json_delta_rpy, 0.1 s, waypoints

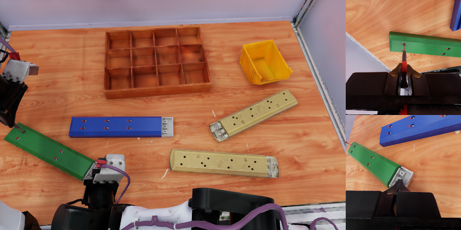R 172 192 27, 87 28 -39, 11 -91 -41, 0. L 298 417 105, -2 1 -100, -32 -95 0, 13. Camera 7 -1 697, 46 -2 -89, -1 -100 2

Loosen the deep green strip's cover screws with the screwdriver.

{"right": {"position": {"x": -5.5, "y": -10.5, "z": -27.5}, "rotation": {"roll": -5.3, "pitch": 2.5, "yaw": 1.4}}, "left": {"position": {"x": 2.7, "y": -0.9, "z": -3.0}, "rotation": {"roll": -0.5, "pitch": -0.1, "yaw": 33.5}, "grip": 0.00}}
